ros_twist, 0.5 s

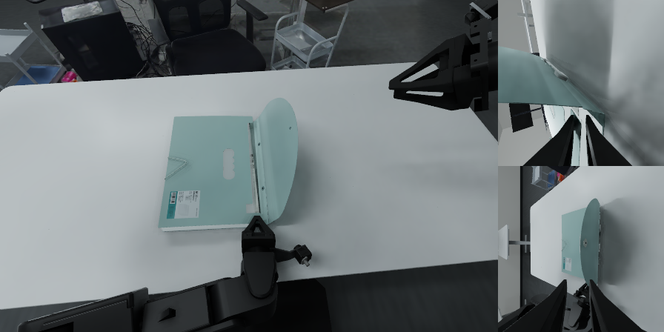R 486 -204 318, 37 68 -64, 5 -70 -71, 23. L 368 6 25, 89 0 -45, -45 -1 -89, 12. Base. Camera 217 26 547, 50 0 -86, 0 -100 0

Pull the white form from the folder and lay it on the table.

right_twist: {linear: {x: 0.003, y: 0.010, z: -0.010}, angular: {x: -0.02, y: 0.02, z: -0.02}}
right_gripper: {position: 0.024}
left_twist: {linear: {x: 0.001, y: 0.001, z: 0.014}, angular: {x: -0.06, y: -0.07, z: 0.00}}
left_gripper: {position: 0.006}
cmd_vel: {linear: {x: 0.000, y: 0.000}, angular: {z: 0.000}}
